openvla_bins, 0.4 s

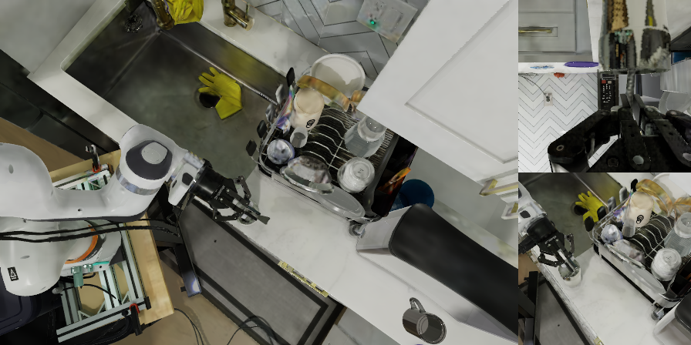R -14 103 795, 81 56 20, 52 -83 20, 11. Camera 1171, 0 -23 -97

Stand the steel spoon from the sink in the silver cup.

128 128 128 128 128 128 0
